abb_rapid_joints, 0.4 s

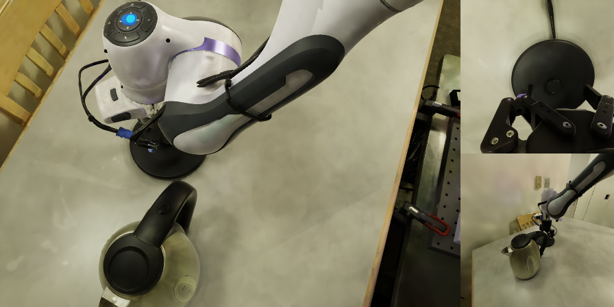R joints 5 46 9 -92 -8 138 -69, 671 145 38, -2 1 -100, -99 12 2, 87. Camera 445 410 803, 13 -34 -93, -93 -36 0
MoveAbsJ [4.5,46.1,8.8,-92.0,-8.0,137.6,-68.6], vmax, fine, tool0;
g_MoveTo 87.0;

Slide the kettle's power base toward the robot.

MoveAbsJ [4.7,47.1,8.5,-90.8,-8.4,138.1,-68.4], vmax, fine, tool0;
g_MoveTo 87.4;
